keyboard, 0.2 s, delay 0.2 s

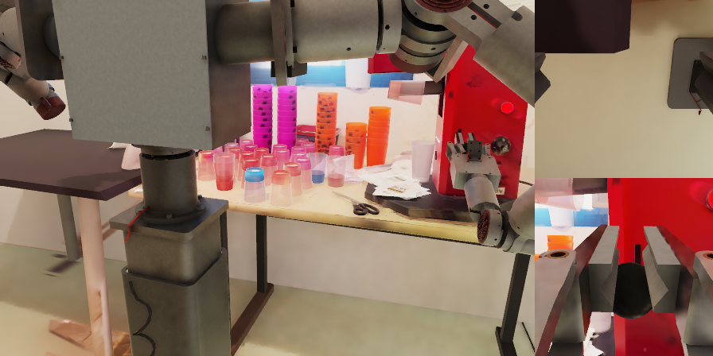R 473 213 970, 27 -24 93, 96 -1 -28, 15. L -503 272 1239, -2 100 -3, 94 1 -34, 82. Camera 456, 0 30 95, 100 1 0

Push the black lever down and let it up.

R> a1 f11 s2 x1
